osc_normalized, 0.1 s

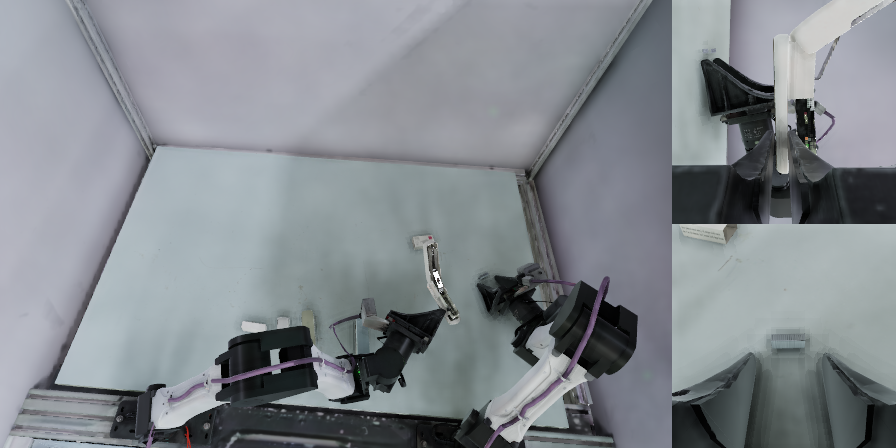R 373 -401 17, 87 47 -17, 48 -88 0, 50. L 241 -238 113, 88 -48 1, -1 1 100, 9. Camera -84 -28 938, 54 2 -84, 7 -100 2

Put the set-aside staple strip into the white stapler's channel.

[0.007, 0.002, -0.001, 0.000, 0.000, 0.000, -0.14, 0.000, 0.000, 0.000, 0.000, 0.000, 0.000, 1.00]
